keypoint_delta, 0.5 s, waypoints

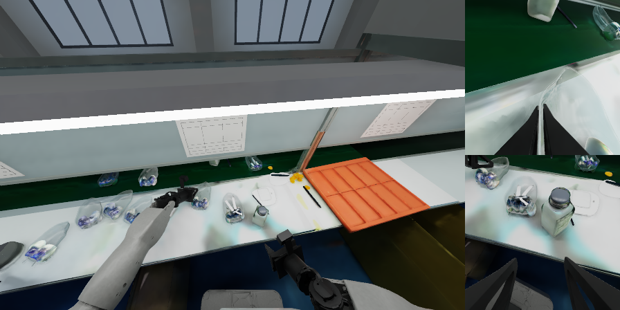R 157 604 139, -32 62 71, 91 0 41, 59. L -211 713 432, 45 58 68, 89 -35 -29, 5. Base. Camera 740, 0 70 71, 100 0 0

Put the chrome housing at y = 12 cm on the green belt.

R501497504504497506496496502 L495493505492503503501500499 B500500500
